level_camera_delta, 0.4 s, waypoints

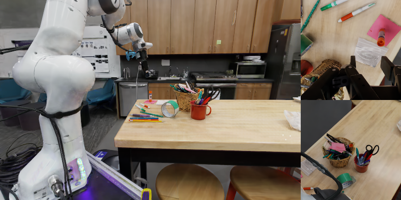R -22 124 1044, 25 94 -23, -10 26 96, 46. Camera 317, -1 27 96, 100 2 0

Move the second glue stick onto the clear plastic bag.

R494498498499499503501
